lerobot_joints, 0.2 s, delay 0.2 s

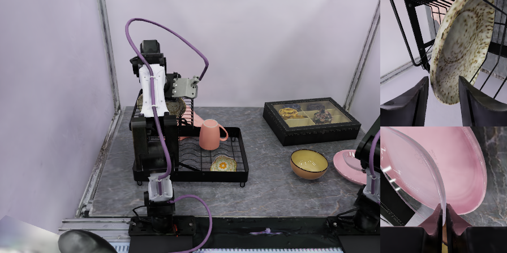R joints -51 58 27 -35 -21 58, 195 -398 64, 52 -7 -85, -82 22 -52, 4. L joints 7 65 79 -61 19 102, 305 319 309, 68 -25 -69, -68 11 -72, 34. Camera -625 226 790, 83 -1 -55, 0 -100 0
{"right_j1.pos": -50.9, "right_j2.pos": 58.3, "right_j3.pos": 27.1, "right_j4.pos": -34.6, "right_j5.pos": -21.2, "right_j6.pos": 58.1, "right_grip.pos": 4, "left_j1.pos": 7.0, "left_j2.pos": 64.6, "left_j3.pos": 79.1, "left_j4.pos": -60.9, "left_j5.pos": 18.9, "left_j6.pos": 101.9, "left_grip.pos": 40}

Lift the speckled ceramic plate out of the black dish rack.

{"right_j1.pos": -50.4, "right_j2.pos": 61.4, "right_j3.pos": 22.3, "right_j4.pos": -25.1, "right_j5.pos": -19.7, "right_j6.pos": 58.0, "right_grip.pos": 0, "left_j1.pos": 6.1, "left_j2.pos": 64.8, "left_j3.pos": 79.2, "left_j4.pos": -58.5, "left_j5.pos": 16.9, "left_j6.pos": 100.4, "left_grip.pos": 0}
